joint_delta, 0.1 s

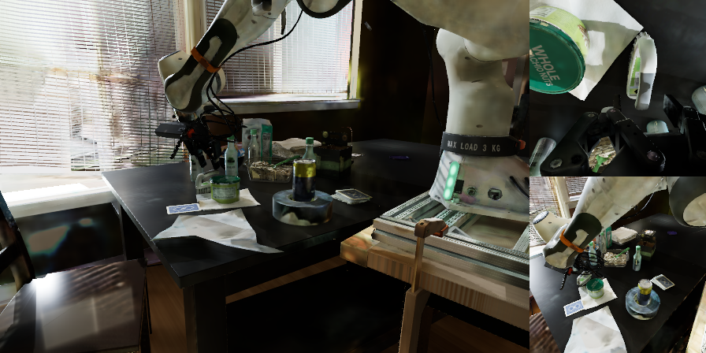R joints 49 59 -36 -82 12 127 101, 676 188 87, 5 -36 -93, 99 15 -1, 55. Camera -184 778 309, 70 -67 -24, -70 -72 0

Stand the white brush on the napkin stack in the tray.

R494519508510506518504501
